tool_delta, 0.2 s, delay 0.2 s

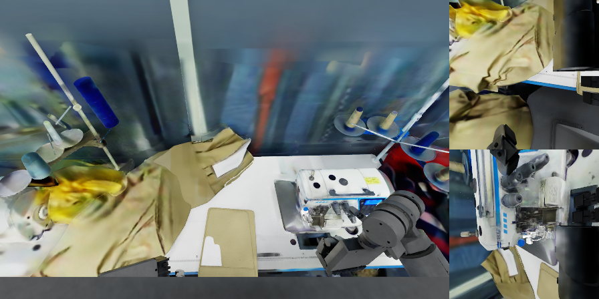R 384 697 271, -4 27 96, 73 -65 22, 116, tips -102 -13 161, -175 -140 145, -154 -164 147, -51 -80 43, -35 -101 41. L -232 701 61, -51 85 17, 49 12 87, 139, tips -106 18 159, -183 167 132, -160 190 133, -47 83 40, -29 104 40. Base. Camera 852, 0 76 65, 100 0 0

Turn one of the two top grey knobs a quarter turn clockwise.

R512501498507507538497t500500500r500500499l500500499 L500500500500500500499t500500500i500500500m501499500r500500499l500500500
